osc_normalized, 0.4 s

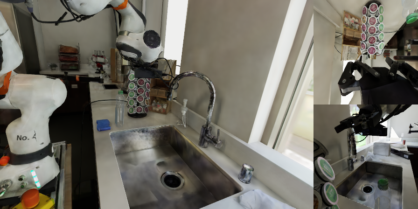R 516 245 357, 28 86 -42, -95 31 -1, 88. Camera 155 -610 452, 46 83 -32, 89 -46 7

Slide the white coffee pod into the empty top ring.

done
